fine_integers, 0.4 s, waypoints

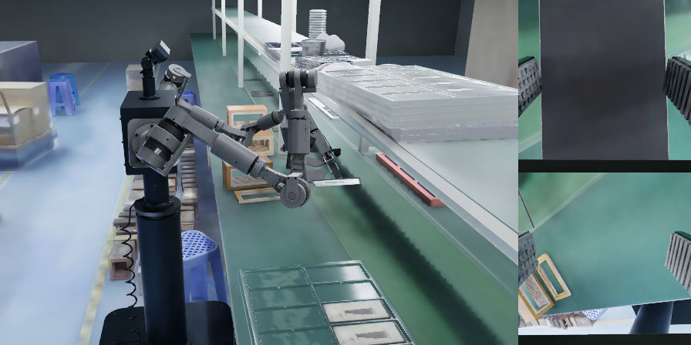R 412 -255 315, 25 42 -87, -42 -77 -49, 81. L 616 7 155, 32 -67 -67, -37 -74 56, 78. Camera 87 -1704 829, 13 93 -34, 99 -13 0
41160,-25477,31470,-25642,6634,-1983,8060,61622,706,15547,23596,-3134,5757,7820

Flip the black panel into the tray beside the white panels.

41010,-25367,32127,-25328,6737,-1859,8060,53151,-6201,21240,22029,-2944,3542,7253
